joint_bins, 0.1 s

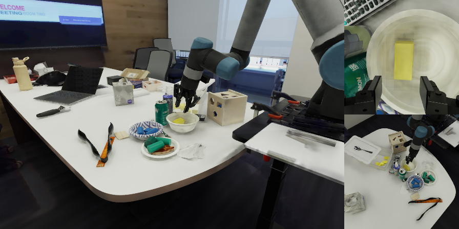R joints -177 -54 129 -184 -90 89, 518 158 117, 32 2 -95, -94 -6 -32, 41. Camera -30 773 418, 65 -66 -38, -71 -70 0

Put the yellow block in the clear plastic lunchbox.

128 143 127 108 127 130 123
